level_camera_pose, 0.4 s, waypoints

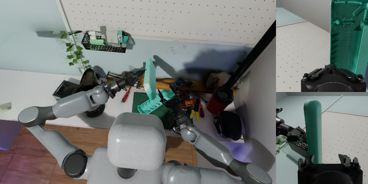R 165 750 539, -53 -54 66, 79 -60 13, 70. L 58 687 609, 87 -31 38, 45 82 -35, 2. Camera 1119, 2 83 56, 100 -2 0
R541687385447446566579440513070 L515672402587469538545582465002

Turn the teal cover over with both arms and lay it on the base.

R540688385446446564578439514070 L516669402583463541552577464000
